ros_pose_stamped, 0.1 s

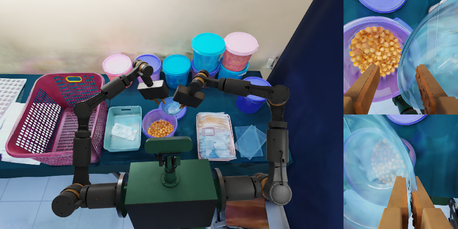R 457 -80 288, 7 31 -95, -20 -93 -32, 2. L 488 36 300, -7 -31 -95, -20 -93 31, 30. Camera -149 -7 1153, 54 -2 -84, -5 -100 -1
right_pose: {position: {x: 0.4571, y: -0.0803, z: 0.2879}, orientation: {x: -0.981, y: 0.106, z: -0.018, w: 0.160}}
right_gripper: {position: 0.0024}
left_pose: {position: {x: 0.4876, y: 0.0358, z: 0.3004}, orientation: {x: 0.982, y: -0.104, z: -0.020, w: 0.158}}
left_gripper: {position: 0.0296}

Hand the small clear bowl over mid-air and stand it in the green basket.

right_pose: {position: {x: 0.4577, y: -0.0833, z: 0.2861}, orientation: {x: -0.981, y: 0.106, z: -0.016, w: 0.159}}
right_gripper: {position: 0.0000}
left_pose: {position: {x: 0.4855, y: 0.0328, z: 0.2860}, orientation: {x: 0.983, y: -0.098, z: -0.020, w: 0.155}}
left_gripper: {position: 0.0293}
